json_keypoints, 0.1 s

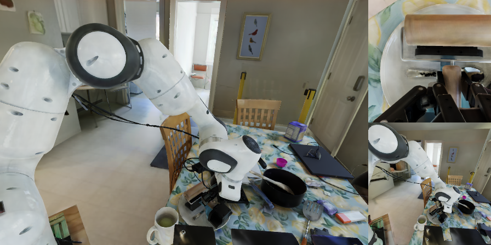R 534 -87 70, -5 34 -94, 100 2 -4, 22. Camera 91 -407 655, 61 67 -41, 76 -65 6
{"arm": {"points": [539.6, -128.5, 182.1, 512.8, -87.7, 70.4, 555.3, -86.7, 68.7]}}

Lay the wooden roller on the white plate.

{"arm": {"points": [537.9, -128.1, 182.0, 521.6, -87.0, 69.9, 541.9, -86.6, 69.0]}}
